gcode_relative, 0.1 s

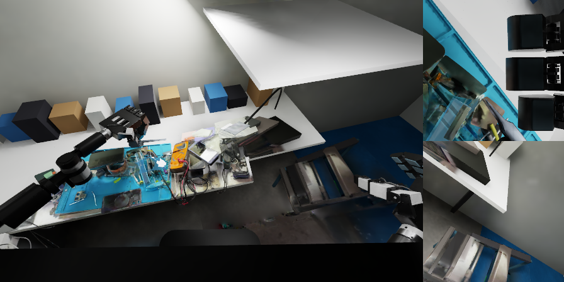R 296 -491 269, 62 20 -76, -18 98 11, 114, tips -112 -40 144, -161 -173 131, -136 -196 131, -110 -215 123. L 589 318 95, -7 6 -100, 99 15 -6, 7, tips -112 73 124, -92 90 116, -63 101 115, -40 119 109. Base. Camera 44 4 760, 63 -2 -78, -2 -100 1

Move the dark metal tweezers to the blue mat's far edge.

T2 G91 G1 X8.6 Y-7.7 Z-0.4 A-0.7 B0.0 C-0.7 S6.8
